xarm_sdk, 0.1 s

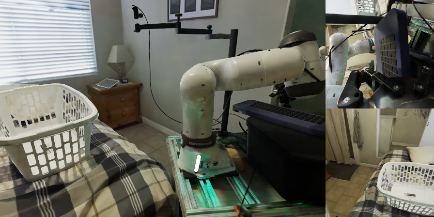R -403 -172 216, 89 27 -38, -36 -10 -93, 86. Camera 188 656 513, -9 -94 -34, -100 9 0
arm.set_servo_cartesian([-402.5, -172.1, 216.5, -112.1, 0.5, -73.5])
arm.set_gripper_position(850)

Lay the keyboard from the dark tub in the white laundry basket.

arm.set_servo_cartesian([-386.6, -178.2, 200.7, -112.1, 0.1, -73.6])
